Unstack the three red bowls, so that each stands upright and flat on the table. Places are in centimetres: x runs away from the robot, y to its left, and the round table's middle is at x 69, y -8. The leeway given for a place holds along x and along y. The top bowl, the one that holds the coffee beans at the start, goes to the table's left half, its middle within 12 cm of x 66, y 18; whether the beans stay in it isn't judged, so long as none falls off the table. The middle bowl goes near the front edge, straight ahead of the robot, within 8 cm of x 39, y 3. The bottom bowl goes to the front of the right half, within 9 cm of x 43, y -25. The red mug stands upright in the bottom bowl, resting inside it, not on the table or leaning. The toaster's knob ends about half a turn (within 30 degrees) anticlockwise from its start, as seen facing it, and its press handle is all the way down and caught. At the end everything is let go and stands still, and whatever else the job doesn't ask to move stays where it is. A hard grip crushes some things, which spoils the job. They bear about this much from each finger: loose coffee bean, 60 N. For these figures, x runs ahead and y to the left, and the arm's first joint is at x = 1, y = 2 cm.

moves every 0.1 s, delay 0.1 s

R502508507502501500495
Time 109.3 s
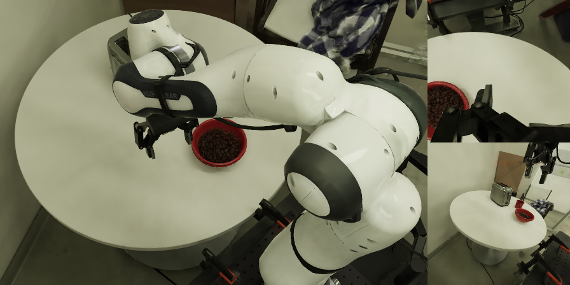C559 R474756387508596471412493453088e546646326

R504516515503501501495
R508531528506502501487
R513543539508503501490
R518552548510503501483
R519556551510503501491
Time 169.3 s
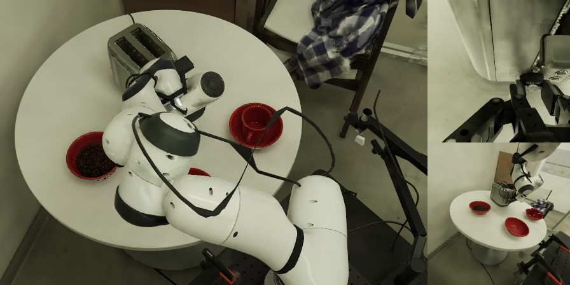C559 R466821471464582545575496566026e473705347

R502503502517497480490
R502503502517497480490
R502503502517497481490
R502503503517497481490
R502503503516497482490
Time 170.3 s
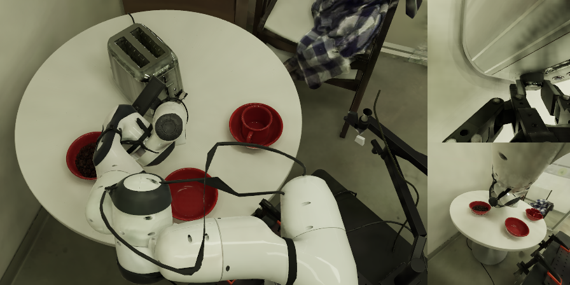C559 R466820471494569572559444558026e466727329

R502503502504498495490e500506503
R502503502502498497490
R502503502
R502503502
R502503502
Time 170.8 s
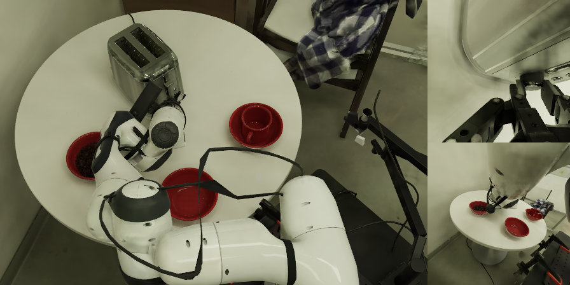C559 R466820471496565576556439556026e466731327

R502503502
R502503502
R502503502
R502503502
R502503502
R502503502
R502503502
R502503502
R502503502499499499538
R502503502499499499538
R502503502499499499538
R503498504500499499530
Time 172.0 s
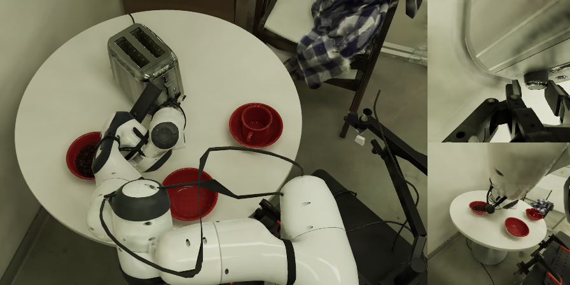C559 R466822471496566575556439556038e466731328

R502493504501499499521
R500491503501499500512
R499491501
R498491500
R499493499
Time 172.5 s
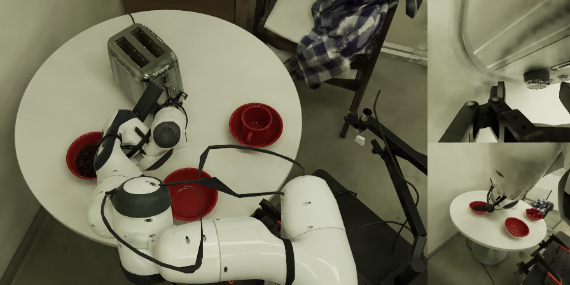C559 R467823472496566575555439557064e466731329

R499495498
R500497497
R501499497
R502500497
R503500497
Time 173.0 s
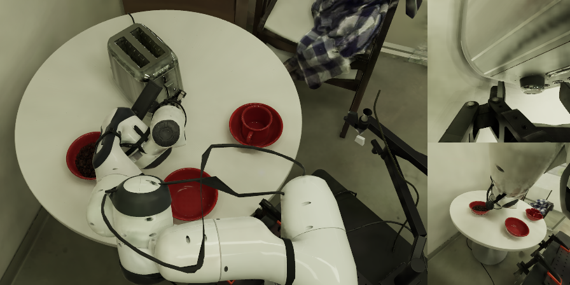C559 R466821472495566575555439557064e466730329

R503497493
R502493489
R500485480
R499478473
R501474473494501506500
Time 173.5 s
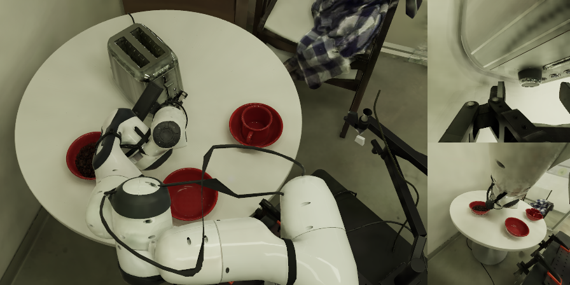C559 R467819470496566575555439557064e466727328

R503474475489502513500
R506479484482502520500
R508483493477502525500
R509487499475502528500
R509490502474503529500
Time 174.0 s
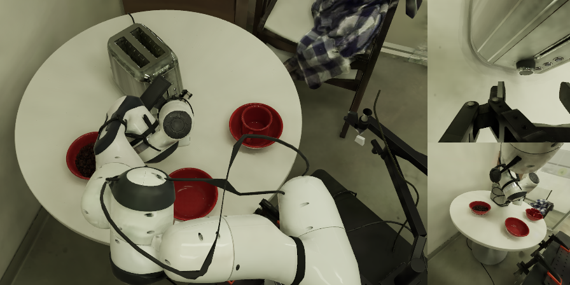C559 R468813464486574566565456562064e468712327

R508493503473504530500
R506494502473504530500
R504498501473504529500
R502501499473503529500
R501506498473503528500
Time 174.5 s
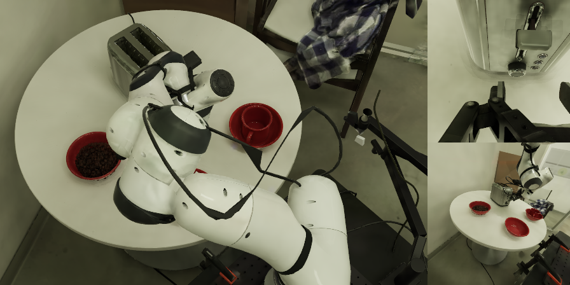C559 R472810467460580544575500566064e478692346

R502509498472503527500
R502512499472503526500
R501513501472503526500
R500515502472503525500
R500517501471503524500
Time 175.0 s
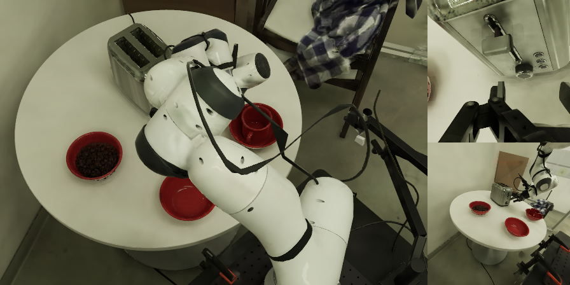C559 R473810469433570524568544558064e489688365

R501520500473502521500
R502523499474501518500
R502526496478499512500
R501528494480498508500
R500527492484497503500
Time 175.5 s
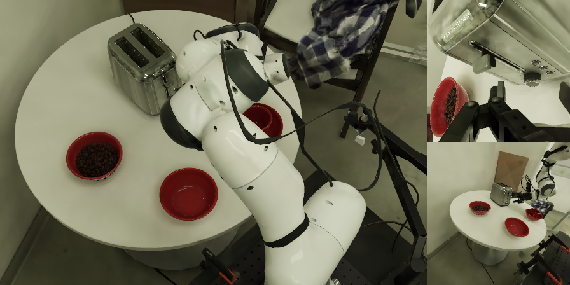C559 R474809471416552515553573544064e499691379

R499526491486497500500
R499524489488497498500
R500523489489497498500
R501523489489497498500
R503523489489497497500
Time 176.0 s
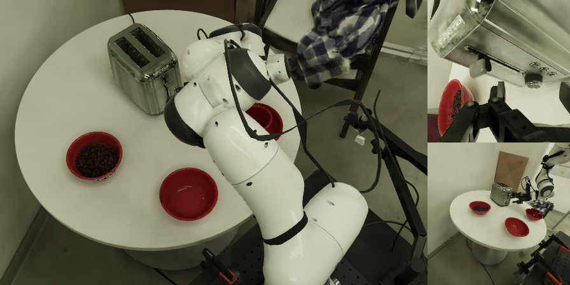C559 R473810472414550512550576541063e500694382

R503521491491498498500
R503515495493499498500
R501508498496500499500
hold
R499497501
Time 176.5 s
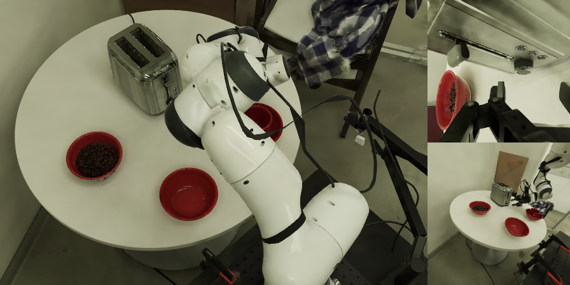C559 R474816469415553505551578535063e500698384

R499495500
R500496500
R501496499
R501496499
R501496499
R501496499
R501497499
R501498498
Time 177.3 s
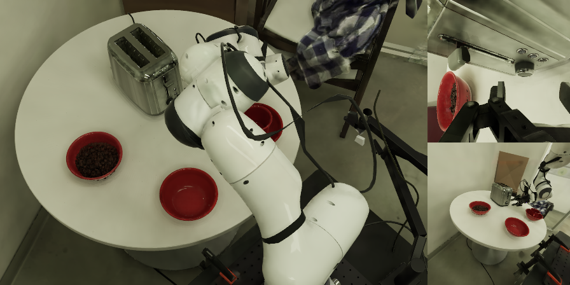C559 R473816470415553505551578535063e500698384

R502499498
R502500498
R501500498
hold
hold
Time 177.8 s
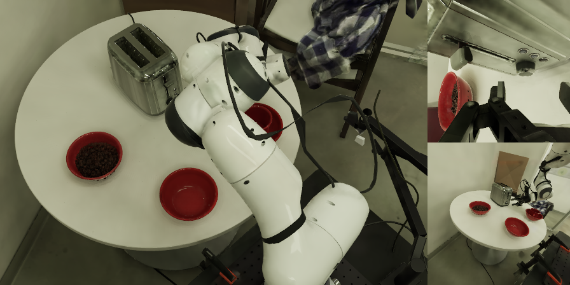C559 R474815469415552506551579535063e500698384

hold
hold
hold
R496503500
R493505500
R487509501
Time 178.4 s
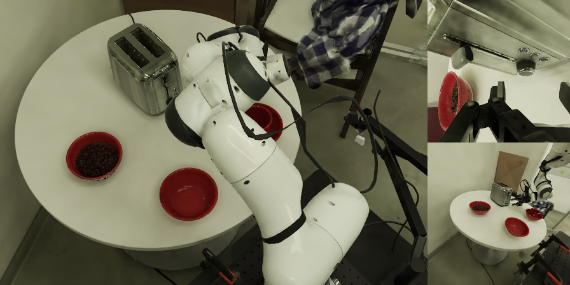C559 R474815469415552506551579535063e500697383

R482513502
R479516503
R478517506
R480516509
R482516512
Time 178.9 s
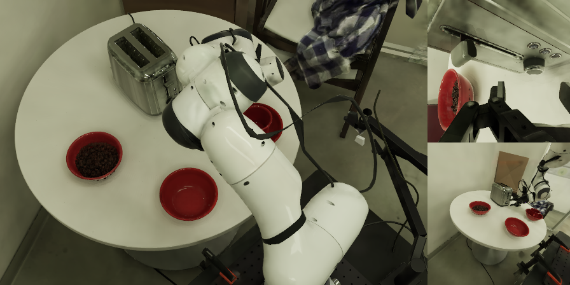C559 R469817467415553504550579536063e499698383

R486515513
R488515513
R491514512
R492513512
R493512512
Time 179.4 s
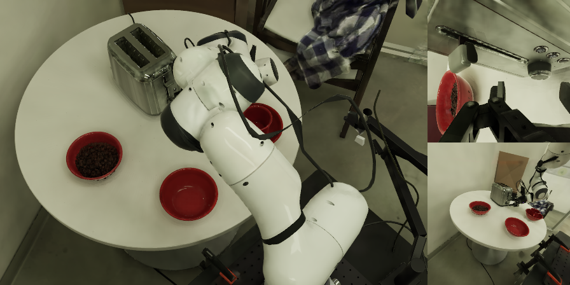C559 R466818467415553504550578536063e498699382

R494511512
R494511512500502500460
R494511511500502500460
R495511509500502500460
R497508506499501500460
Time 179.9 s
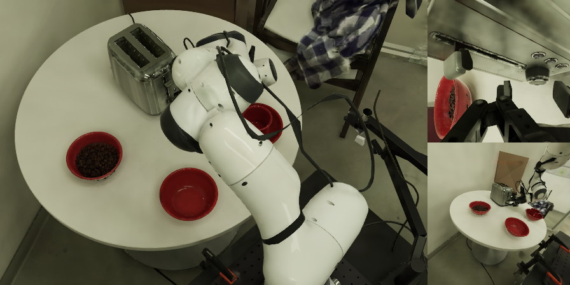C559 R465820469415553505550578537046e497700383

R498505504499501500460
R500500502500500500468
R501499503500501500474
R501499503500501500474
R501499503500501500474
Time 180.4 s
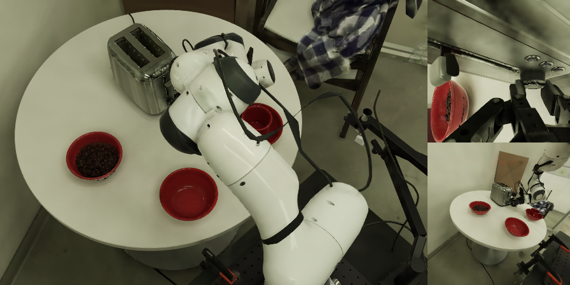C559 R464822469415553505551578536026e496702383

R501499503
R501499503
R501499503
R501499503
R501499503502500498490
R501499503504500496490
R501499503507499492490
R502500503511499487490
R502500503515498483490
R502500503518498480490
R502500503519498479490
R502499503520498479490
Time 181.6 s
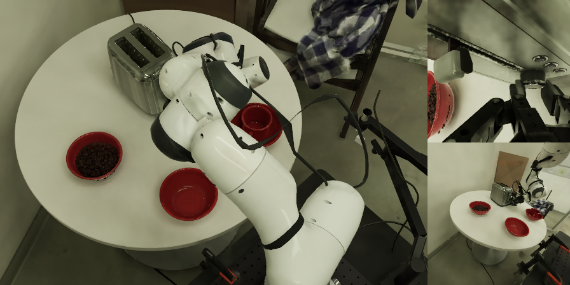C559 R464822469423563509560566545026e492700377

R502499503520498480490
R502499503520498480490
R502499503519498481490
R501498503519498482490
R501498503519498482490
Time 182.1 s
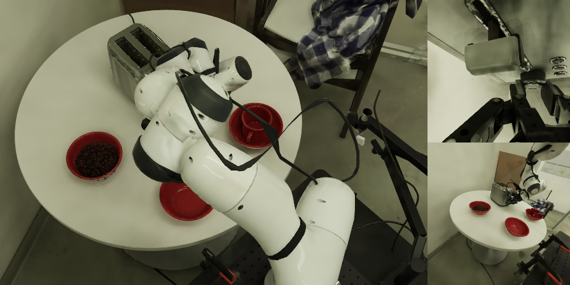C559 R465822470441577523572537559026e484698365

R501498503518498482490
R501498503518497482490
R501498503517497482490
R501498503517496482490
R501497502517496482490
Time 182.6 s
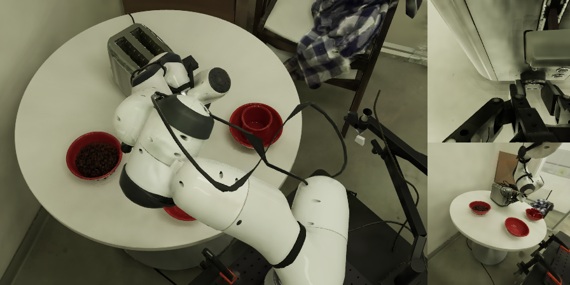C559 R465822470459582539576507565026e477700354

R501497502517495482490
R501497502517495481490
R500497502517495481490
R500497502517495480490
R500497502517495480490
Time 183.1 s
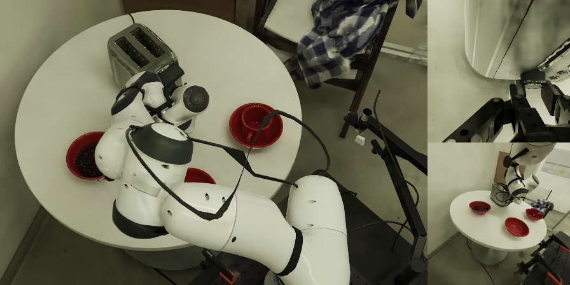C559 R466822471476580555572477565026e470709343

R500497502517495480490
R500497502516495481490
R500497502515495483490
R499497501512495485490
R499497501510495487490
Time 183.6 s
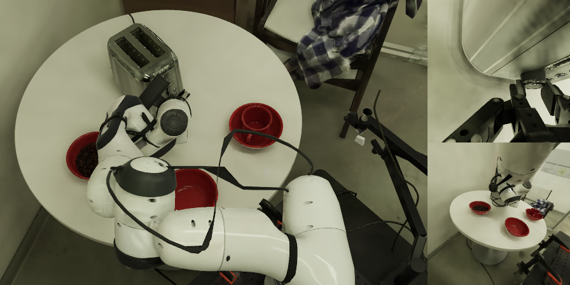C559 R467822472492571570563449559026e466722334

R499497501508496489490
R499497501506496492490
R499498501504496494490
R499498500502497496490e500501499
R499498500500497497490e500496502
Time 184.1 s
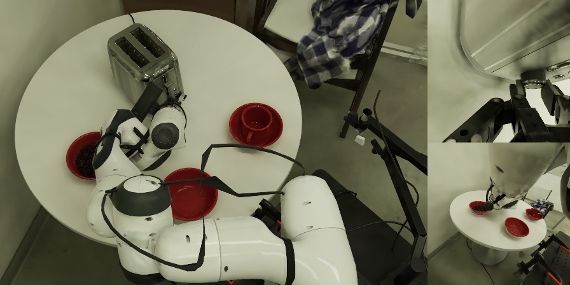C559 R467822472497565576556438555026e466731329

R499498500500497498490
R499498500499497499490
R499498500499497499490
R499498500499498499490
R499498500
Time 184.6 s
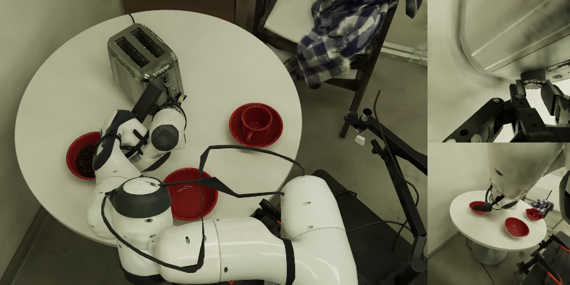C559 R467822472497564577555437554026e466731329

R499498500
R499498500
R499498500
R498498500
R499498500
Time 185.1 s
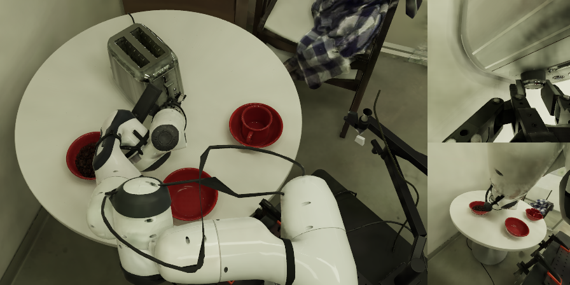C559 R467822472497564577554436555026e466731329

R499498500499500501538
R499498500499500501538
R499498500499500500538
R501498500500501500530
R505501500500501500521
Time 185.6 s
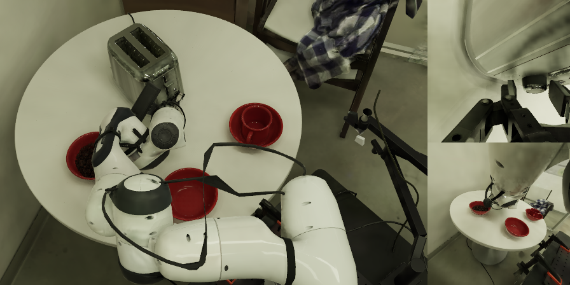C559 R465821472495565576553437557047e466729330

R507503500500501499512
R507504500
R505504499
R504504499
R502504498
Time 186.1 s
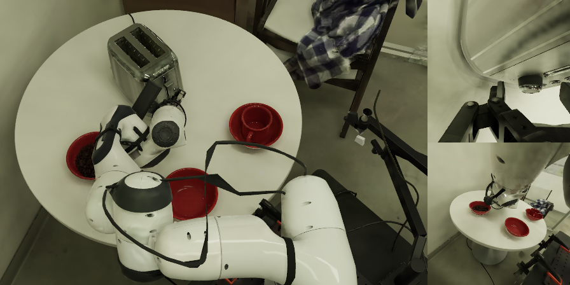C559 R466820472496565576554438557064e466728330

R502503499
R501502499
hold
hold
R498495494
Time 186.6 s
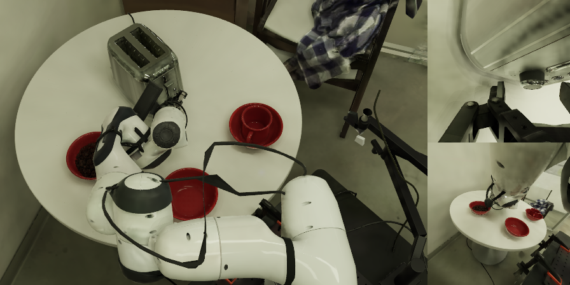C559 R467821472497565576553437557064e466729330

R498490490
R499481480
R500473472
R503464471494502505493
R505458471487504511493
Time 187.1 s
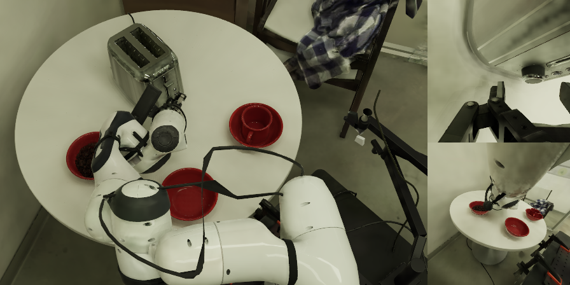C559 R467819468497565576553436556063e466726327

R509456478479505517487
R511456484473506522492
R511457488470507525486
R507456490468507527491
R498451492469506527481e581383555
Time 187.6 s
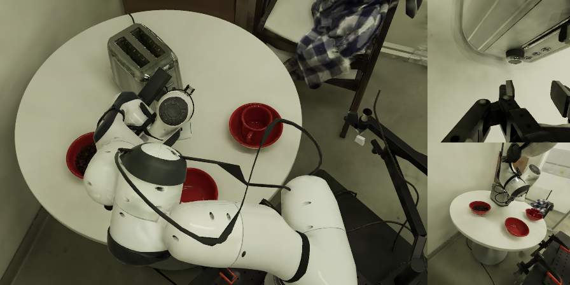C559 R472809463494580560563456564043e472700332

R494447492471506525488
R489447498474505518472
R486450503476504511482
R483465512482503505473
R480480521487503501482
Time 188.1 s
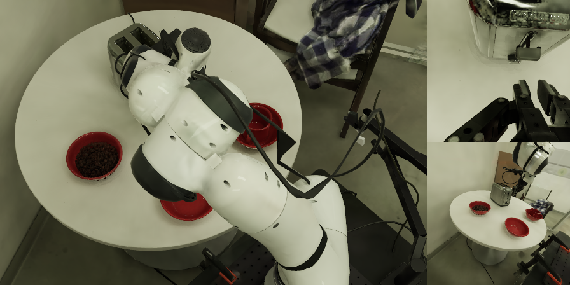C559 R472793464480593530573494568013e490674346

R481496523493502500491
R485507523497501499500
R490511520
R491512517
R492507515
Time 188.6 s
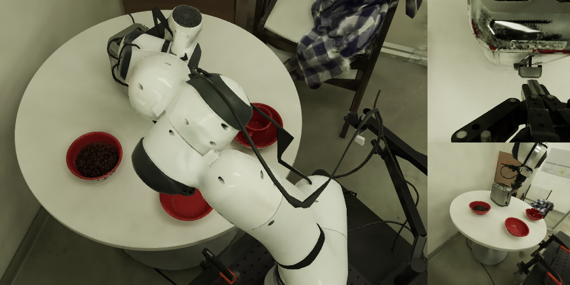C559 R467791468481596522575499566000e490675349

R492502513
R492498512
R492496511500500503500
R493495510500500503500
R493496510500500503500
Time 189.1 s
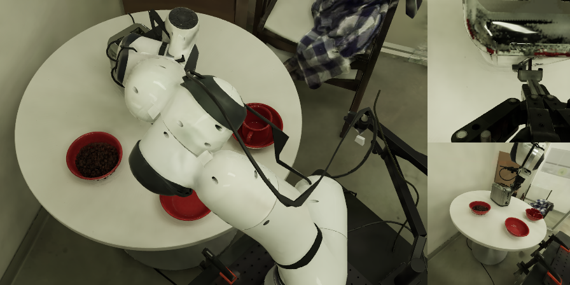C559 R467793469483596522575498566000e488678350

R494497509
R495499507
R497500503
R498501501
R498501499
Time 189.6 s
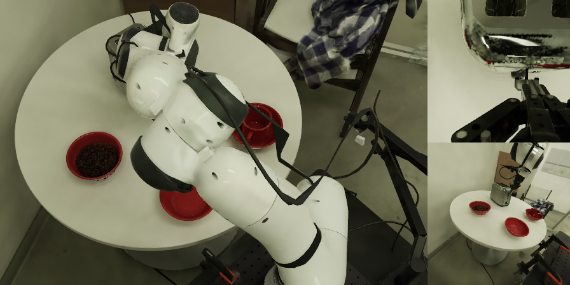C559 R466792471481596522575500566000e489678352

hold
hold
hold
R501503499
R501507499
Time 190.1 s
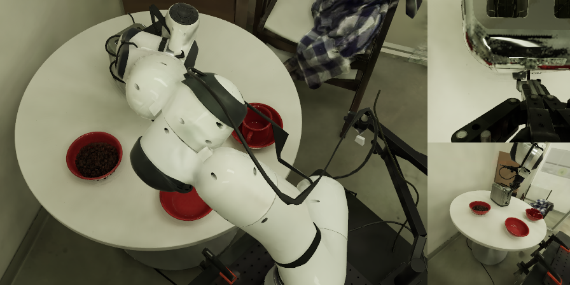C559 R465793471480596522575500566000e488679352

R501513499
R501517500
R502520501
R503522503
R503523503
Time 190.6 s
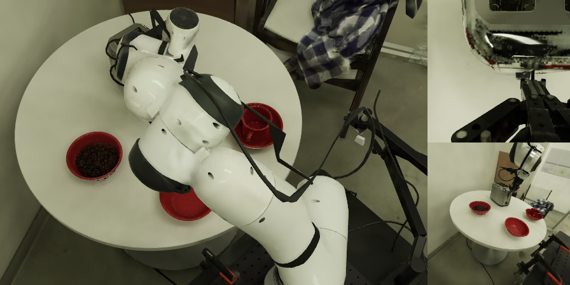C559 R465797470480596521575502566000e487681353

R503524503
R503521503
R503518502
R503512502
R503508502
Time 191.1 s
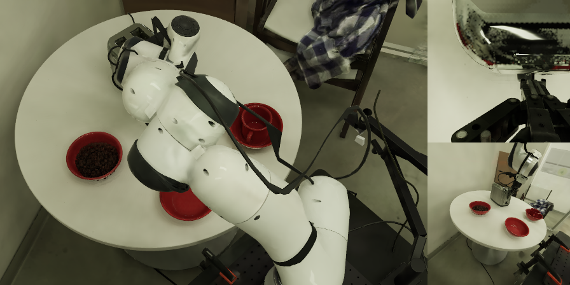C559 R465803470480596520575502566000e486684355

R503505502
R503505502
R503504502
R503504502
R503503501
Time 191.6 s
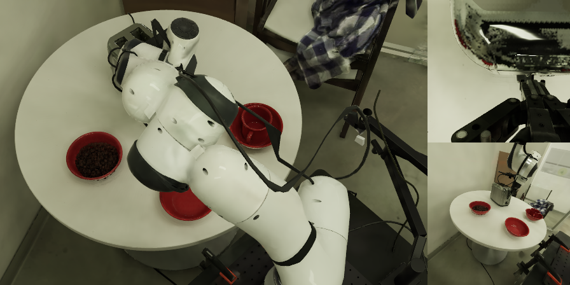C559 R465804471480596522575501566000e485684355

R503502501
R503501501
R503501500
R503505500
R503509500
R502513500
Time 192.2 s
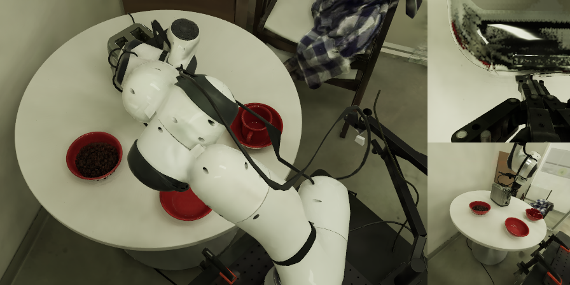C559 R465804471480595522575500567000e486685356

R502516500
R502518500
R502519500
R502519500
R502519500
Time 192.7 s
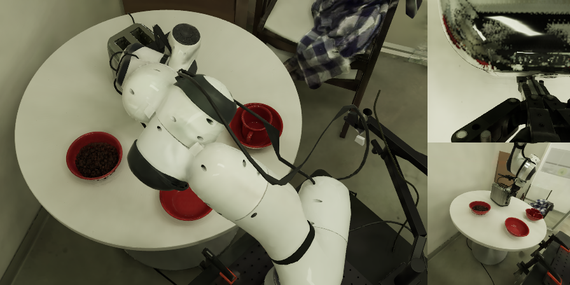C559 R465809471480595522575501566000e485687357

R502516499
R502513500
R500500500500500500500
hold
hold
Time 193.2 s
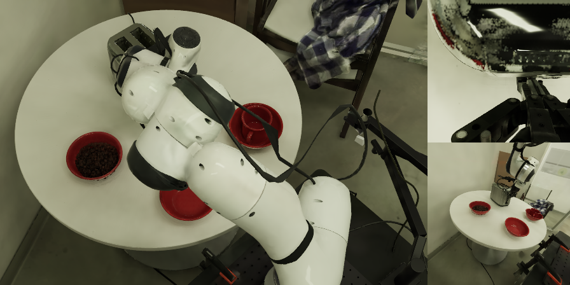C559 R465811471480595522575500566000e484688358

hold
R501494499
R502489498
R505475494500500500514
R508462491500500500507
R512457483500500500523
R515456474499500500514
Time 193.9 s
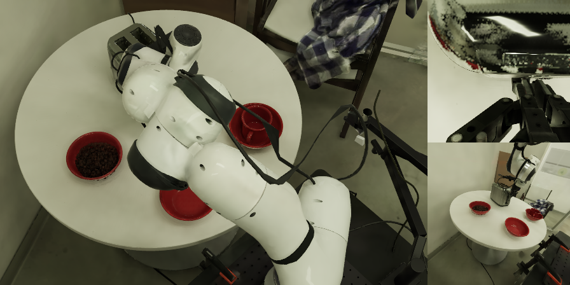C559 R466808473480595524575499566010e485686357

R515460467498499501535
R515463463497499501526
R515466462497499501536
R516468463498499501528
R515470464498499501535
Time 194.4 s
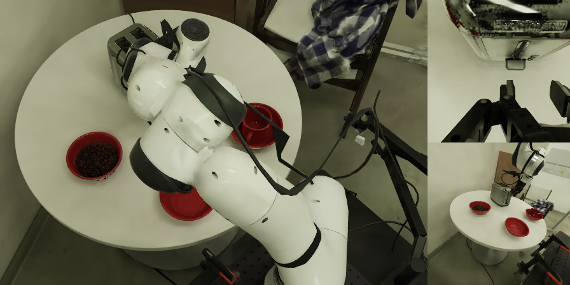C559 R472799467481595524575498566049e489678351

R514471465498499501526
R512475468498499502525
R509478471497499502516
R506483476497499502508
R503486480498499502500
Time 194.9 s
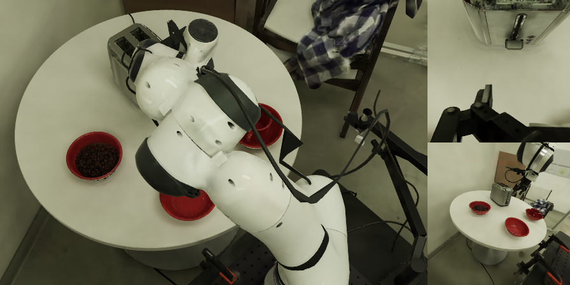C559 R477793461481595525576498565088e493671346

R501488484
R500489485
R499489486
R499489487
R498490488
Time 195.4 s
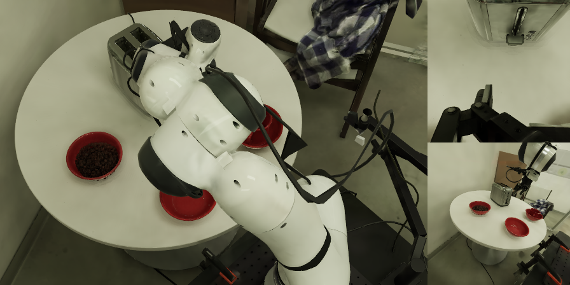C559 R478792460481595524575498566088e495669345

R498492491
R499495495
R500498498
hold
R500501502
